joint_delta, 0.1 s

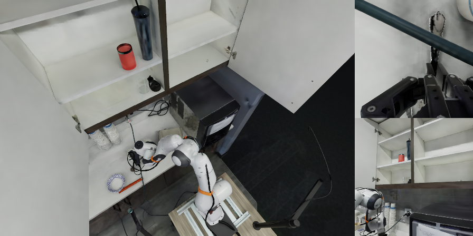R joints -2 45 25 -105 -41 148 135, 618 240 22, 13 -2 -99, 99 7 13, 10. Camera -36 291 1530, 47 -30 -83, -53 -85 0

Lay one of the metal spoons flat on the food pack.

R491484509488511494494490
